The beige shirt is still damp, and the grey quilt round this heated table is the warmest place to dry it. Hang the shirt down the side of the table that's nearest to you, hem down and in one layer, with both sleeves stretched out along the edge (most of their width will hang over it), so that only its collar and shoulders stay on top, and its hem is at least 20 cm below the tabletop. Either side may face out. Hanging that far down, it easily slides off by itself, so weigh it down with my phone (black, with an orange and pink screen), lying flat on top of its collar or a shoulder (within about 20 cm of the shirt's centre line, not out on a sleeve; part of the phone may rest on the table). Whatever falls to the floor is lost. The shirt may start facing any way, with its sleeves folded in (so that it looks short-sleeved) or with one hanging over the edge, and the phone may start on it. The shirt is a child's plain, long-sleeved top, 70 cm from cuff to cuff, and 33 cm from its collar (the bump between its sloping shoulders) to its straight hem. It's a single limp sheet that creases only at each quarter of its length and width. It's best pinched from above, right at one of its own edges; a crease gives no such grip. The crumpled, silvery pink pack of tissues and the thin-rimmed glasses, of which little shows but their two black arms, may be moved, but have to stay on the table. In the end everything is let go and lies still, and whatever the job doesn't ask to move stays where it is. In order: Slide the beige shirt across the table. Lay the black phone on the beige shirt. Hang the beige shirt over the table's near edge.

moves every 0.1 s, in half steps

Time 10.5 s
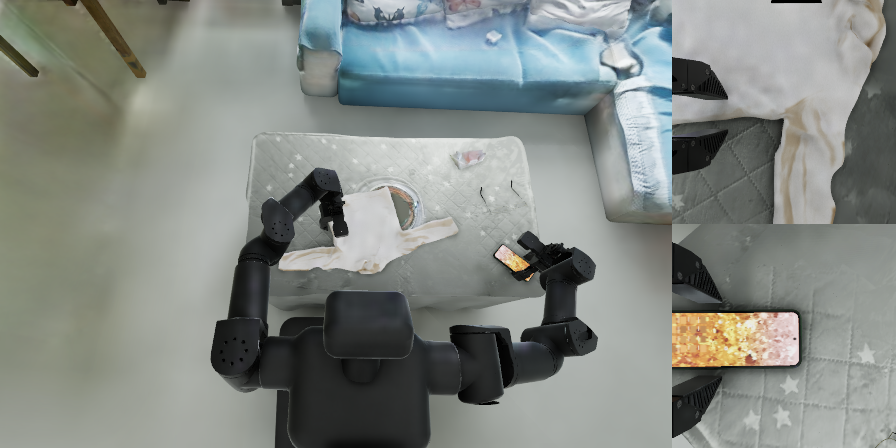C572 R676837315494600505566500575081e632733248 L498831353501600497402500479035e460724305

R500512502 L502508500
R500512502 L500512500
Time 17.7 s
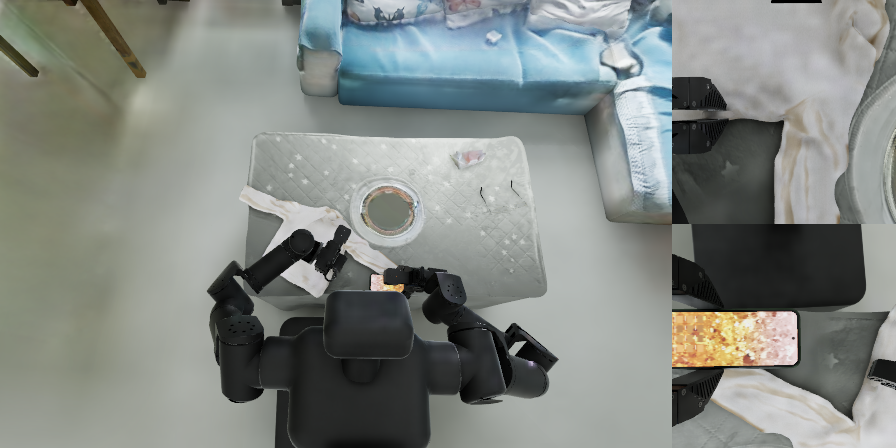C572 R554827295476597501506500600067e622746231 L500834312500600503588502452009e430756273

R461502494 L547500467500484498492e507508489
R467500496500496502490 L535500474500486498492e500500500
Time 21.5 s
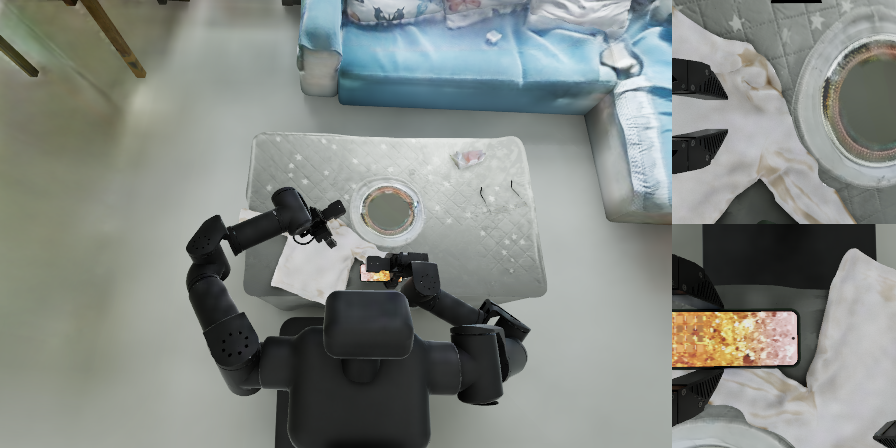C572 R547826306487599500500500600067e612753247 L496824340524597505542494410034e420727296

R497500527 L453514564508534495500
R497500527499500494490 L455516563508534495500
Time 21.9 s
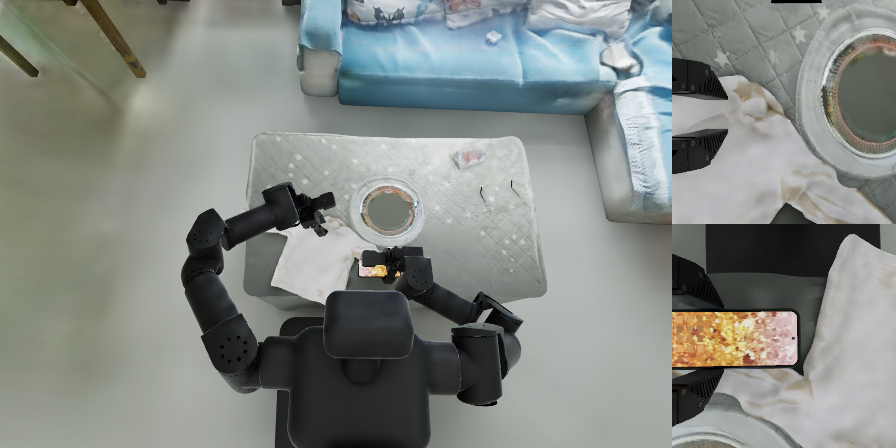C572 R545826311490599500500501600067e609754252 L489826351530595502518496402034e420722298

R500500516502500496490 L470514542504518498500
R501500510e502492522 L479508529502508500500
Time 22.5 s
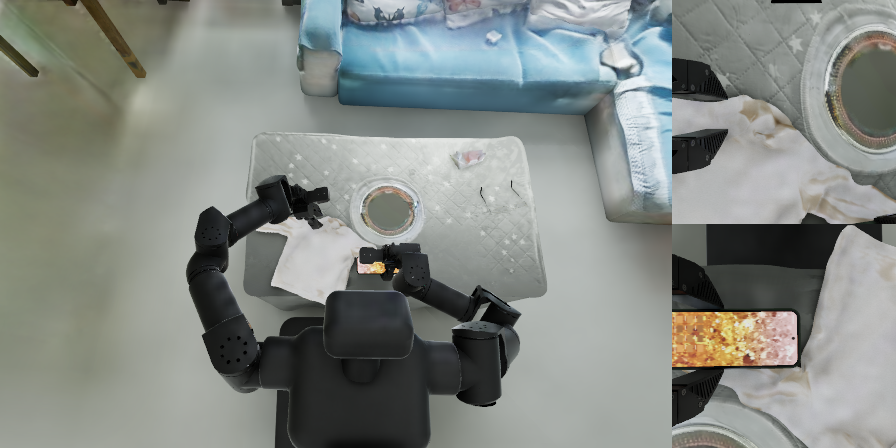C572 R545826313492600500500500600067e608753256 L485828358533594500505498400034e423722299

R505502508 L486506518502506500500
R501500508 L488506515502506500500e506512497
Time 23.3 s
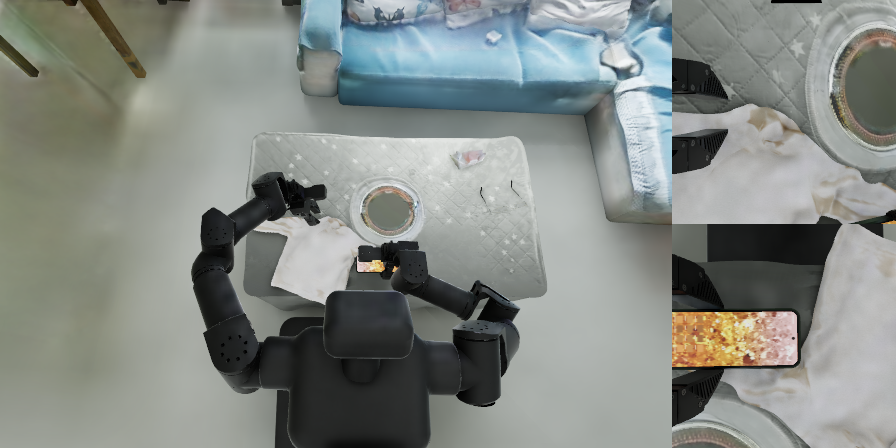C572 R544826314492600500500500600067e608752259 L483829361534594499499499400034e426725300

R504500502
R504500502
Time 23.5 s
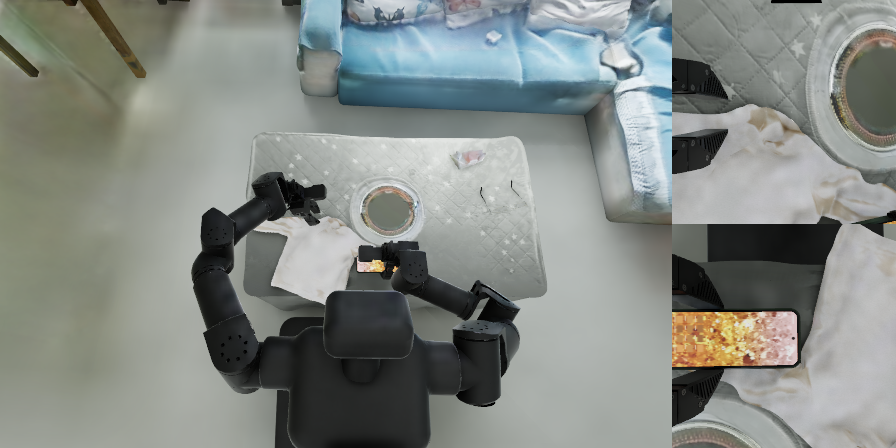C572 R544826314493600500500500600067e608752259 L483829361534594499499499400034e426725300

hold
hold
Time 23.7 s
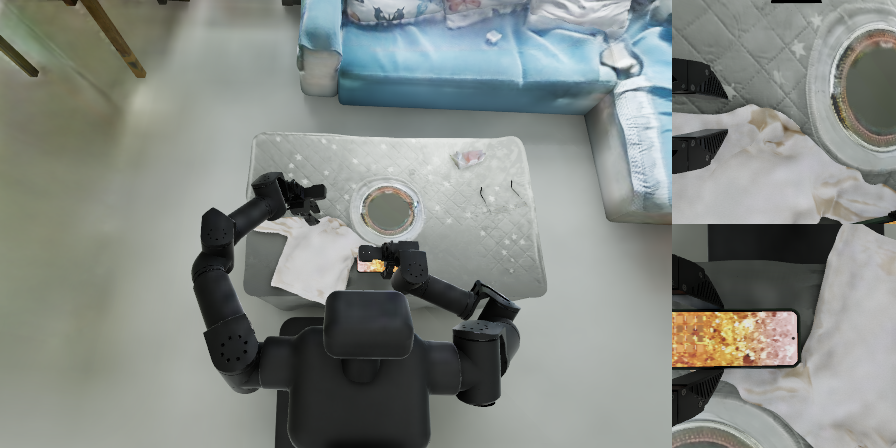C572 R545826315493600500500500600067e608752260 L483829362534594499499499400034e426725300

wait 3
L498504500
L494508501
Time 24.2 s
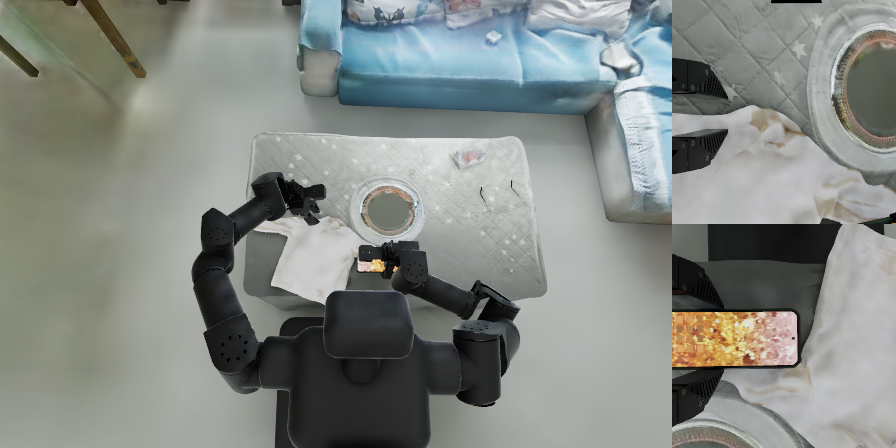C572 R545826315493600500500500600067e608752260 L482830362534594499499500400034e426725299

L494508501
L494508501500498500500
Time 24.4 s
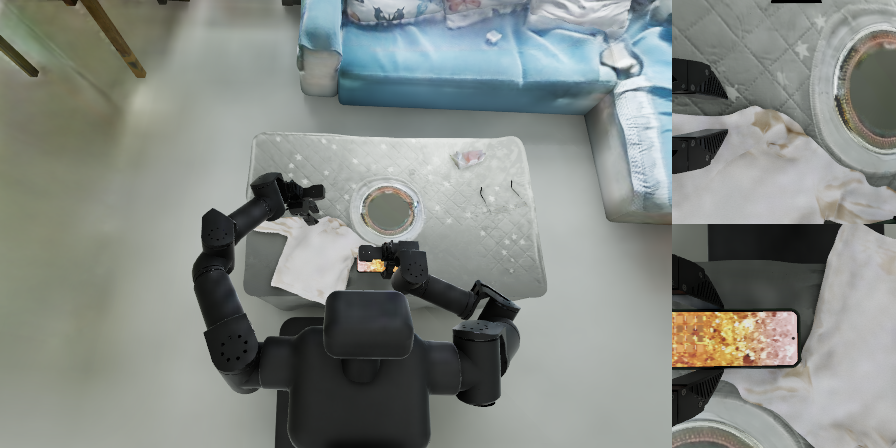C572 R545826315493600500500500600067e608752260 L482831362534594500499500400034e426725299

L494510501
L496506500500498500500
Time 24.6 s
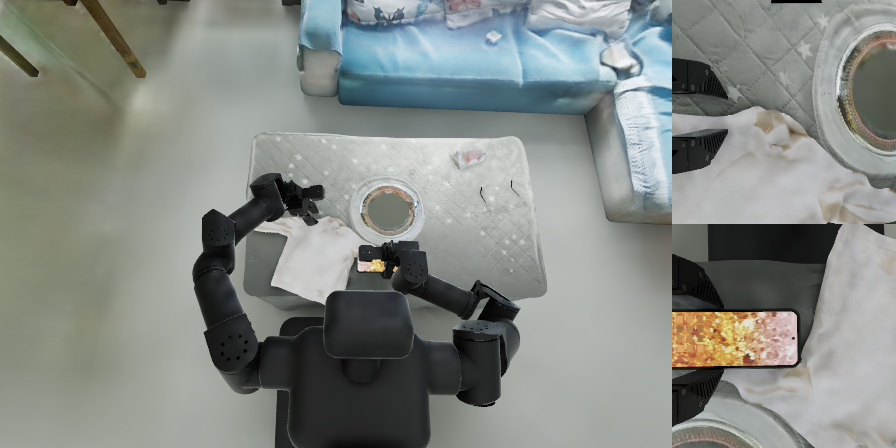C572 R545826315493600500500500600067e608752260 L481831362534594500500500400034e426726299

L498508500
L500510500
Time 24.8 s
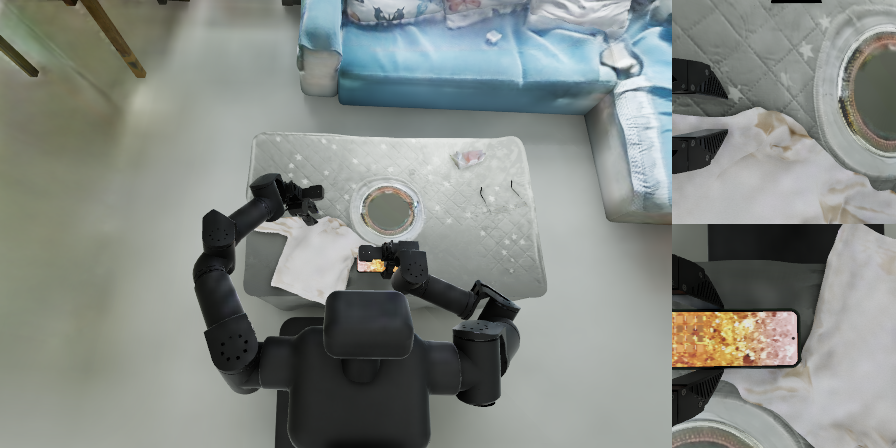C572 R545826315493600500500500600067e608752260 L481832362534594500500500400034e426726299

L500514498
L502514500
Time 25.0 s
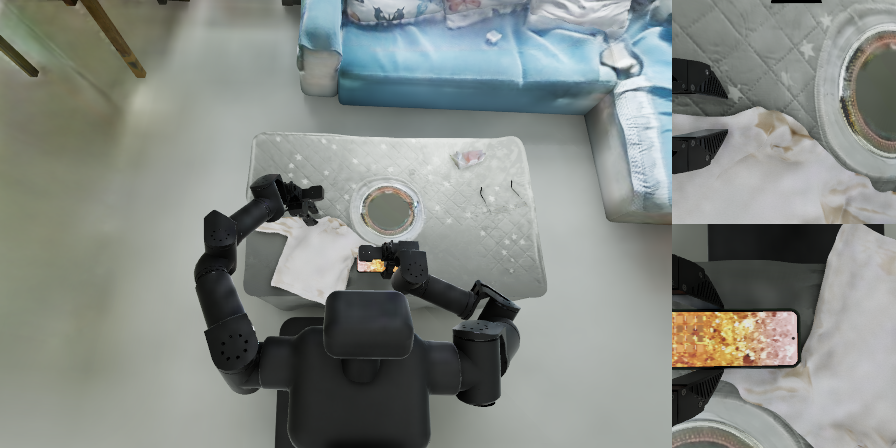C572 R545826315493600500500500600067e608752260 L481833362534594500500500400035e427727299

L500500500
L500500500
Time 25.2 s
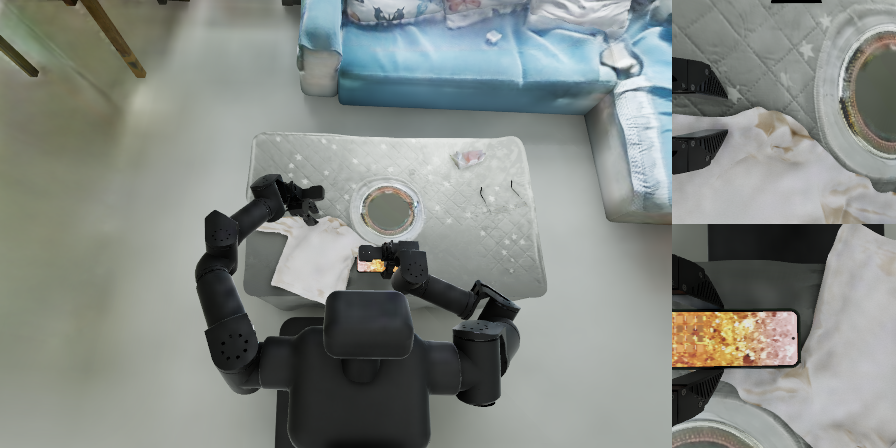C572 R545826315493600500500500600067e608752260 L481833363534594500500500400035e427727299

hold
hold
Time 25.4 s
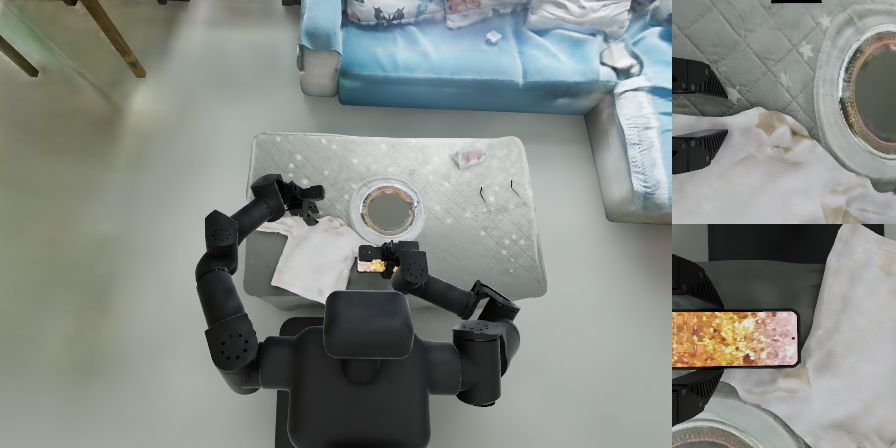C572 R545826315493600500500500600067e608752260 L481833363534594500500500400035e428727299

L498502498500500500465
L498502498500500500465
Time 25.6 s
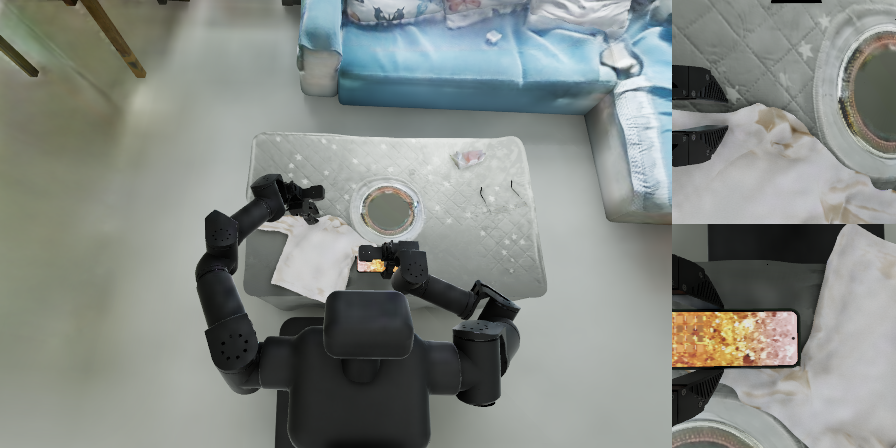C572 R545826315493600500500500600067e608752260 L482833363534594501500501400018e428727299

L498502500500500500475
L497506492498500500492
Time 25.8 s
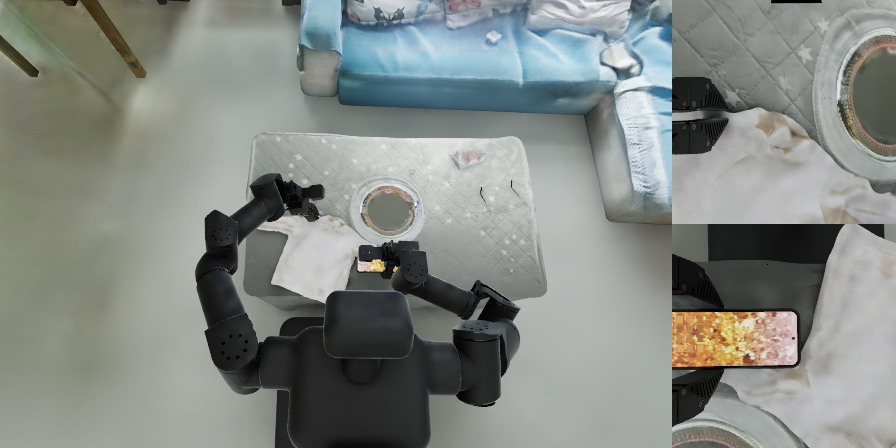C572 R545826315493600500500500600067e608752260 L482833364534594501501501400009e428727299

L497506492498500500492
L497504494498500500491
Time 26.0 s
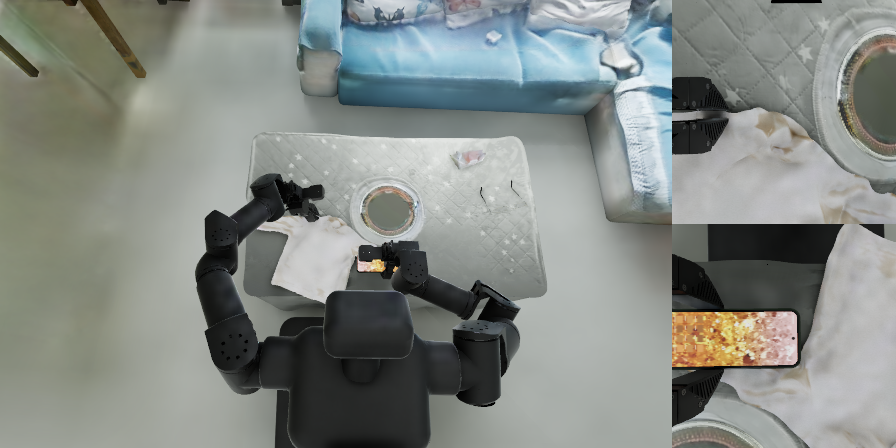C572 R545826315493600500500500600067e608752260 L481833363535594501501501400009e428727299

L498504496
L500502496
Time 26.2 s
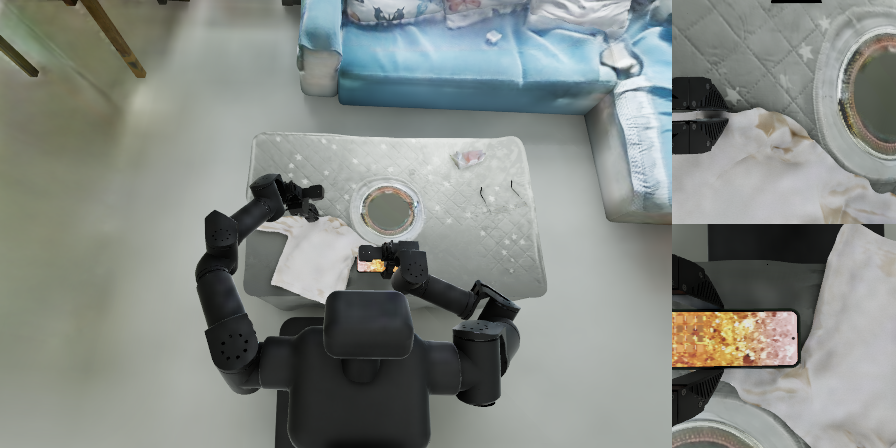C572 R545826315493600500500500600067e608752260 L481833363535594500501500400009e428727299

hold
hold
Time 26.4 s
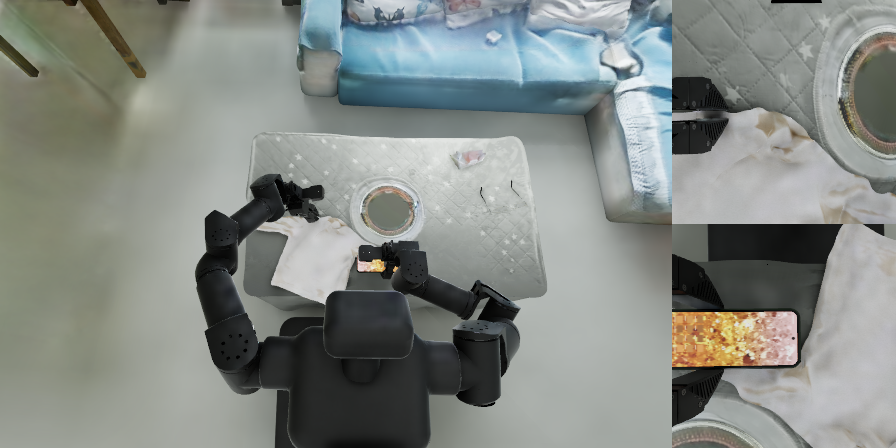C572 R545826315493600500500500600067e608752260 L481833363535594500500500400009e427727299

hold
hold
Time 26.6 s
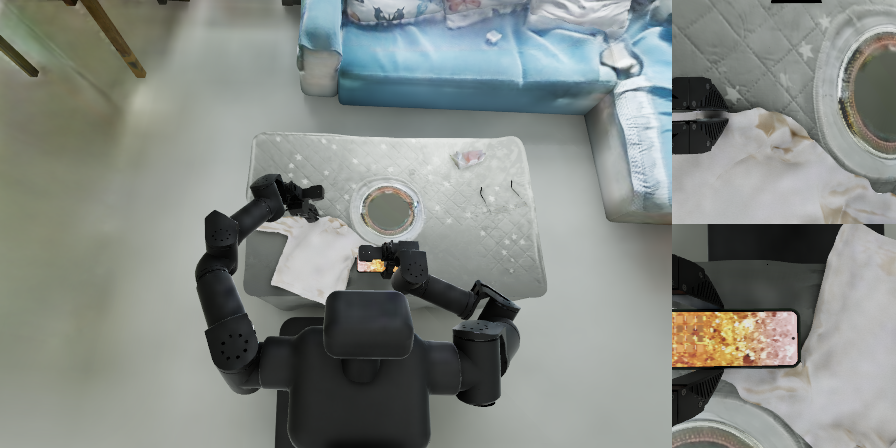C572 R545826315493600500500500600067e608752260 L481833363534594500500500400009e427727299

R498500502 L520496480500488502492
R496502504 L540492459500476500492
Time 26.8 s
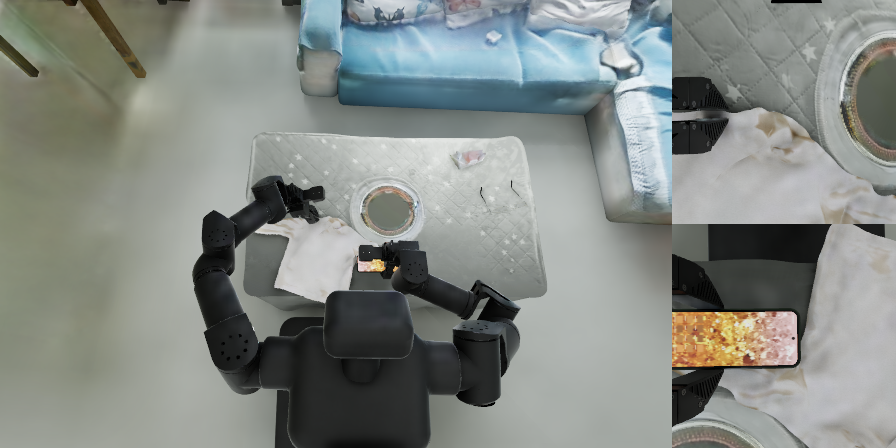C572 R545826315493600500500500600067e608752260 L482833361533594503508500400009e425727298

R496500502 L545488457500482498491
R494500503 L551490456500482498491
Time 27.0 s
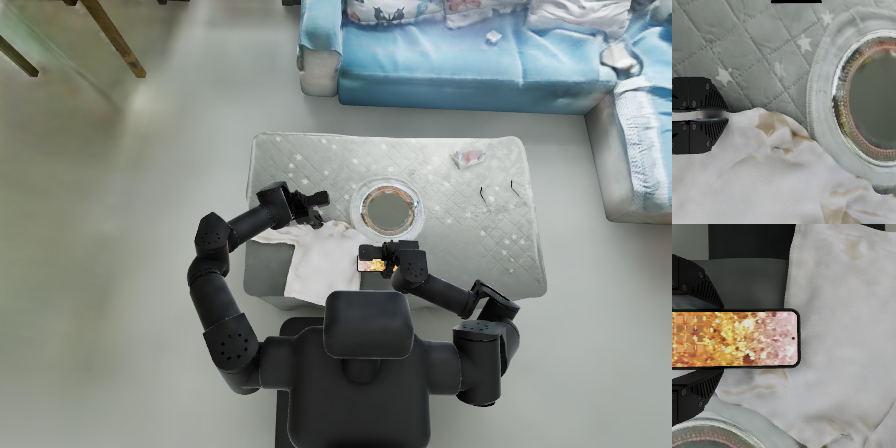C572 R545826315493600500501500600067e608752260 L486833356533594505516500401010e422726297

R492500505 L553492454502476498491
R492500503 L553492452502480496491
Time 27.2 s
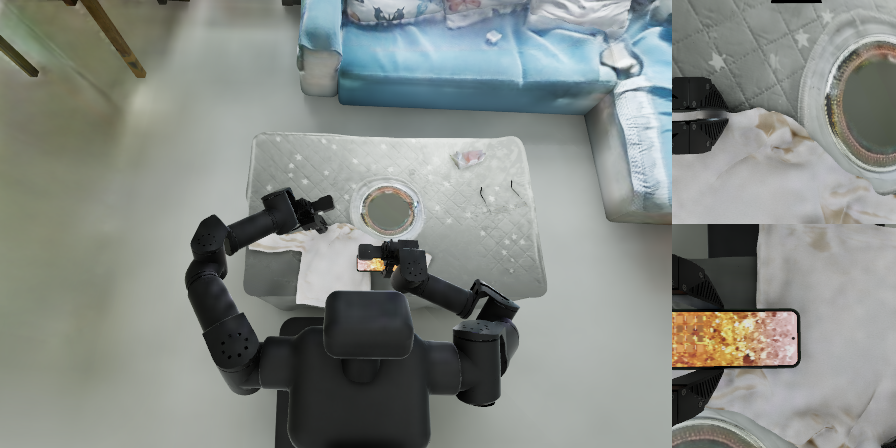C572 R545826316493600500501500600067e607752260 L491833351532594509524501403010e420728295

R492498503 L546492445500484496491
R494500503e497496512 L537492439500484498491
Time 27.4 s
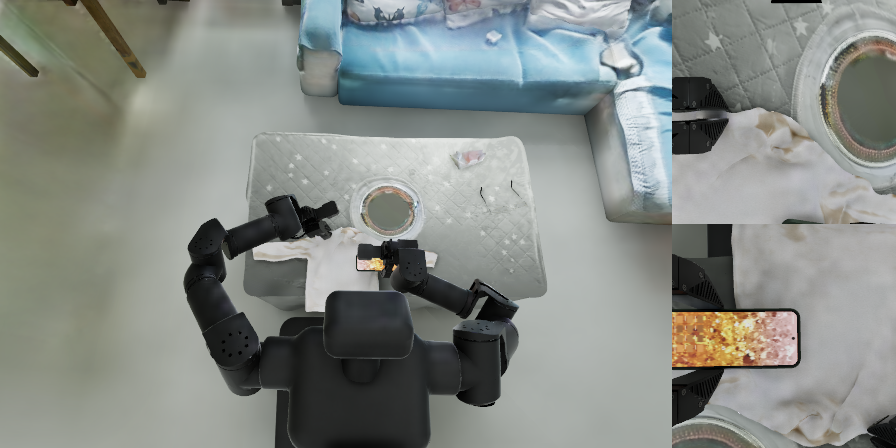C572 R544826316493600500500500600067e607752261 L495833345532594511531501405010e418729293

R494500503e498496514 L534494442500488498491
R497498506 L522494441e480528468
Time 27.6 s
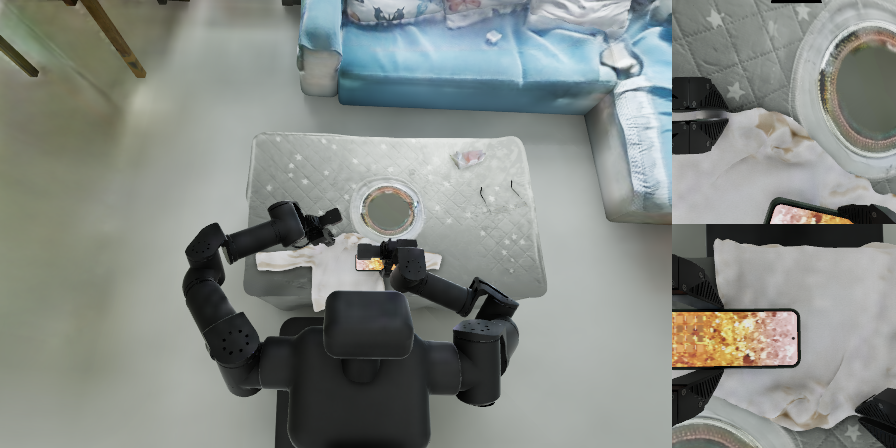C572 R543826316493600500500500600067e607752262 L497833339531594512534501406010e417731291

R497498506 L511494434e474526463
R496500504 L509494453
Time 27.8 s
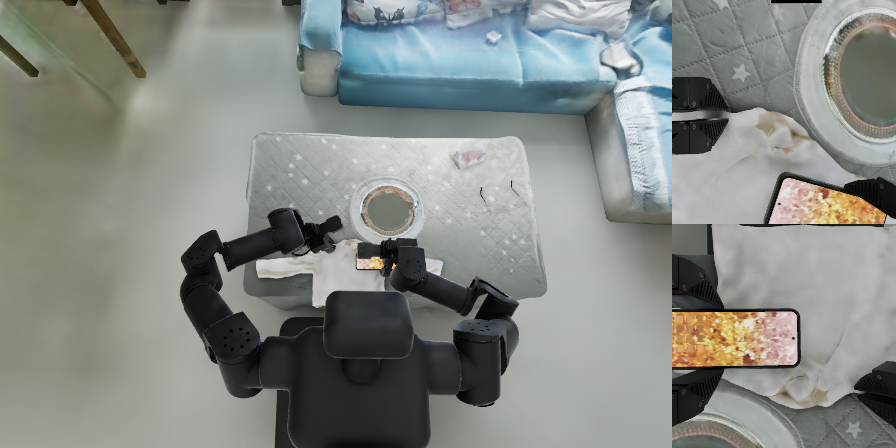C572 R544826317493600500500500600067e607751262 L498833333531594512534500406009e414734287

R492500503 L507494453
R492500503 L502494443
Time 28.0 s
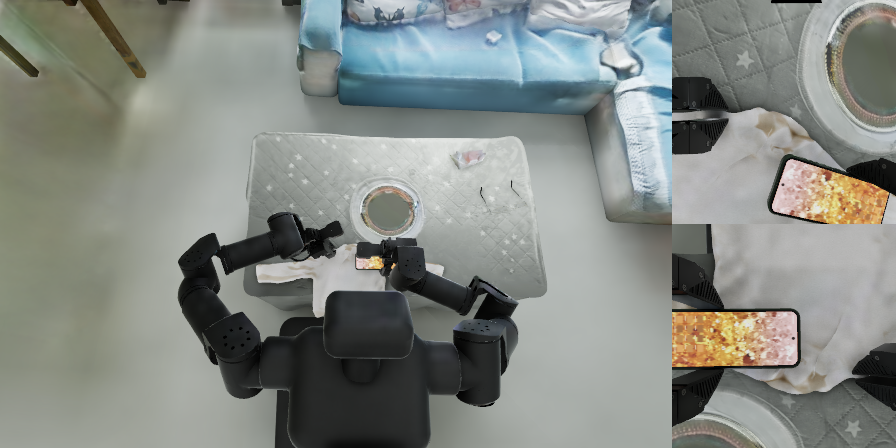C572 R543826317493600500501500600067e607752263 L498833328531594512534500406009e413735285

R494500503 L503496455
R495504470 L505496455
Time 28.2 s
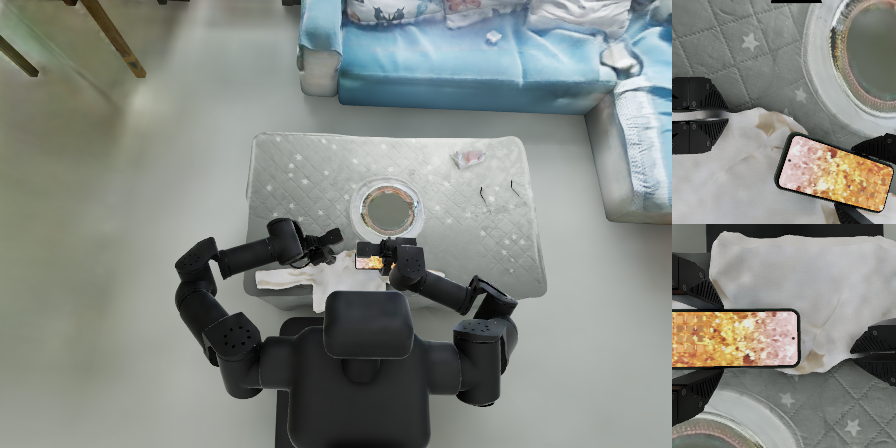C572 R543826317493600500501500600067e607752262 L498833322532594512534500406009e411735283

R495508440 L502494445
R496510444 L503496455
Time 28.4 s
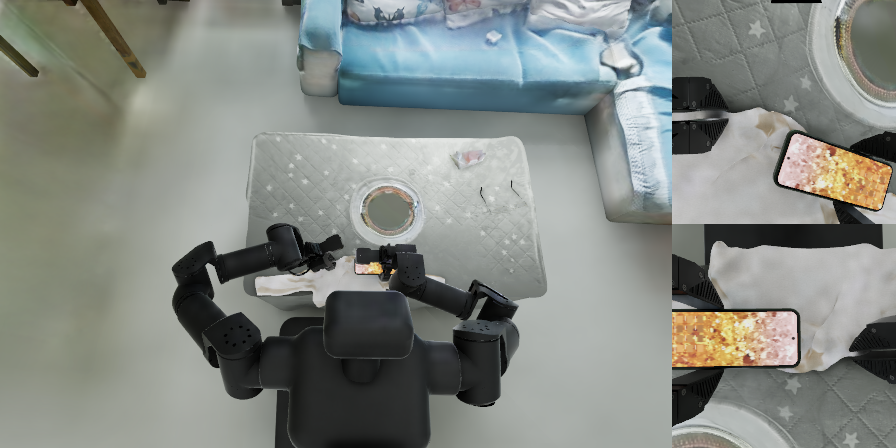C572 R543827311493600500500500600067e608752260 L498833316532594512534500406009e409736281

R498508448 L503496459500498498491e489514473
R501506452 L501496458e487516471
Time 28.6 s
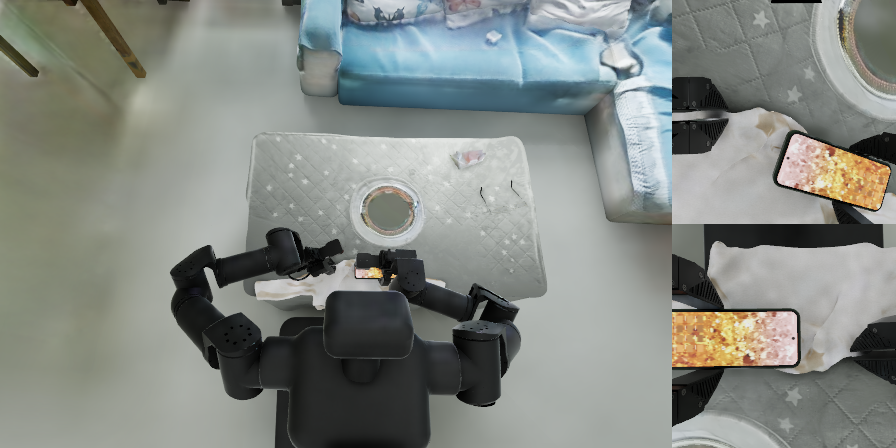C572 R543828307493600501501499600067e609753257 L498833312532594512535500406009e408737278

R498508444 L505496453
R498506466 L503496475
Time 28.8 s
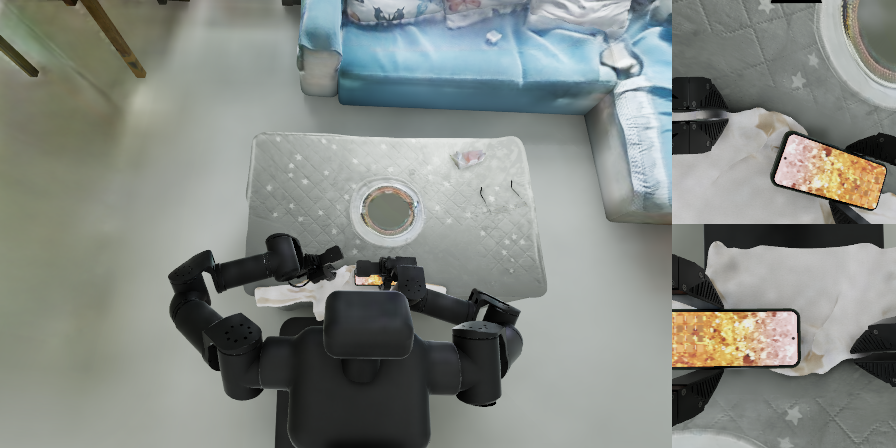C572 R543828302493600500500500600067e609753255 L498833308532594512535500406009e406738276

R497504474 L502496482
R499504474 L500496482
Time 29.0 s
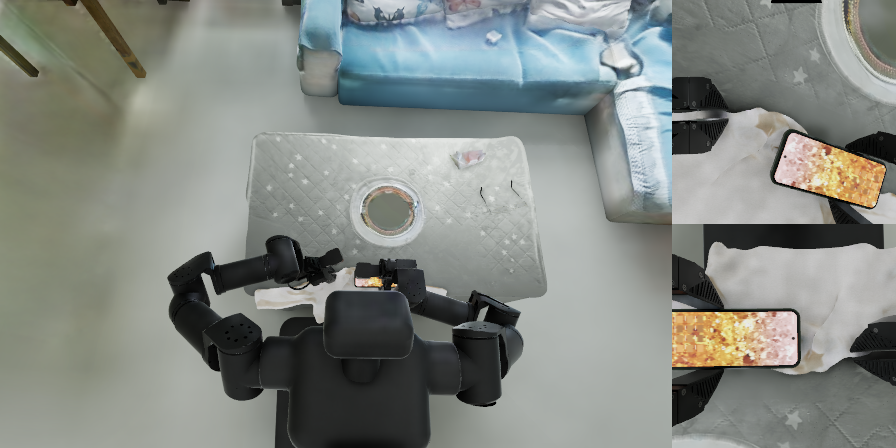C572 R543829301493600500500500600067e610753254 L498833305532594512535500406009e406739275

R499504470e497510472 L502496480
R499504476e495510472 L500496486
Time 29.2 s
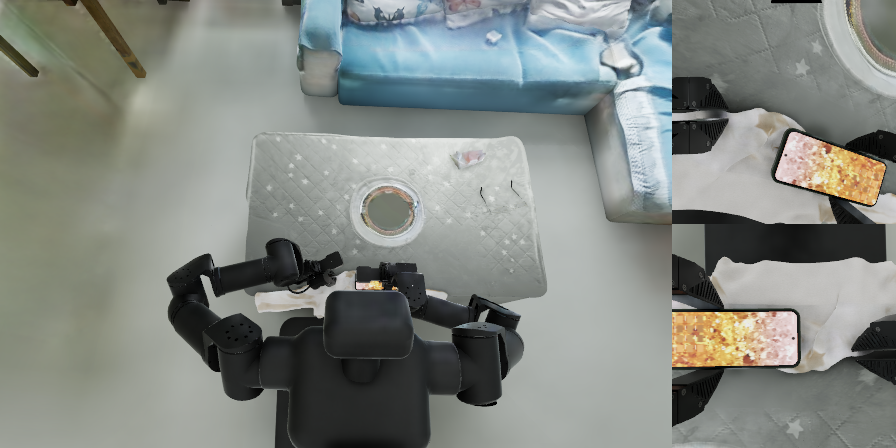C572 R543829298493600500500500600067e610754251 L498833303532594511535499406009e405739274

R498504478 L499496492
R496502482 L500496496
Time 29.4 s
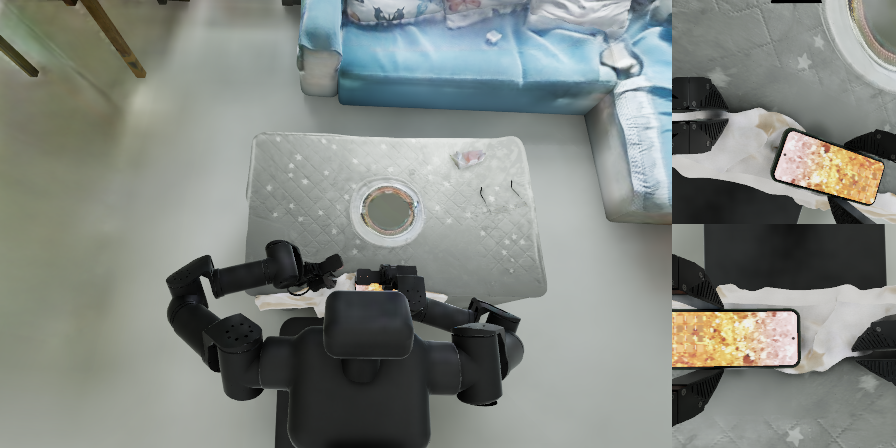C572 R543829296493600500500500600067e610754250 L498833301532594511535499406009e405739273

R496500484 L500496498
R498502484 L500496496
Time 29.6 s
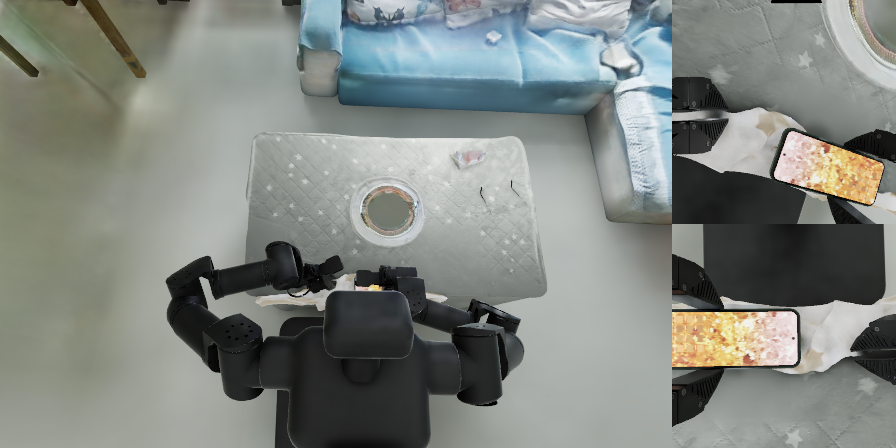C572 R543829295493600500500500600067e610754249 L498833300532594511535500406009e405739273

R498502484 L500496496
R499502490e494506485 L500496500
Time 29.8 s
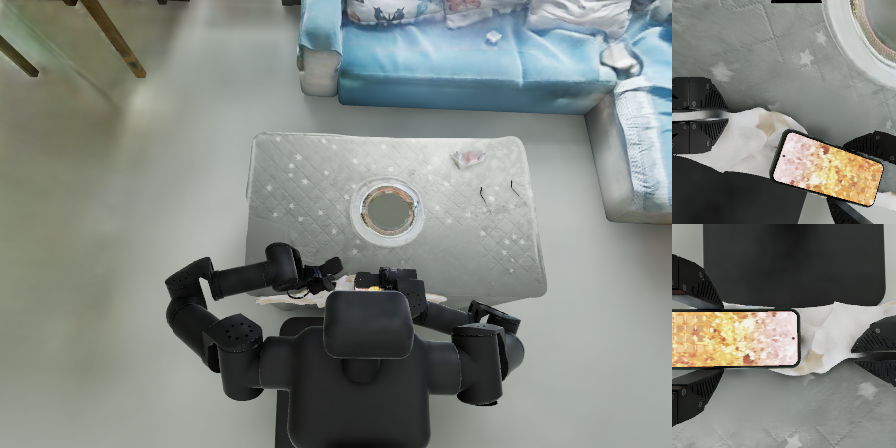C572 R543829294493600500500500600067e610754248 L498833299532594512535500406009e404739272

R500500496e494506487 L501496506
R498500496 L501496508
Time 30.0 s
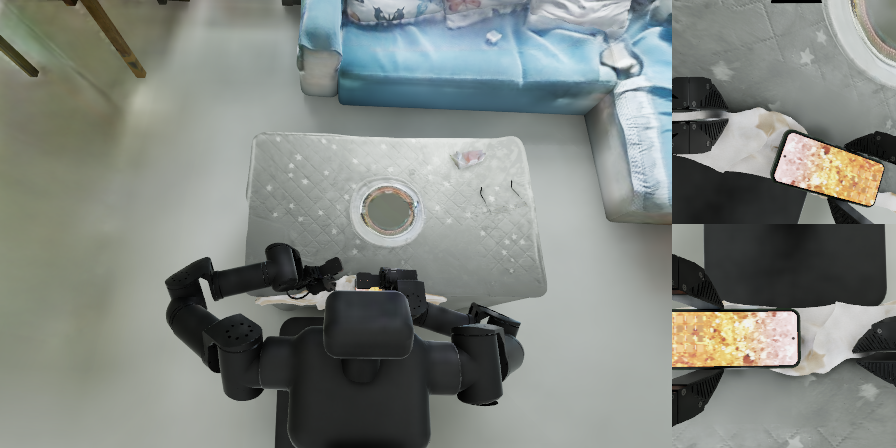C572 R543830294493600500500500600067e610755247 L498833299532594511535500406009e404739272

L501496508
L501496508
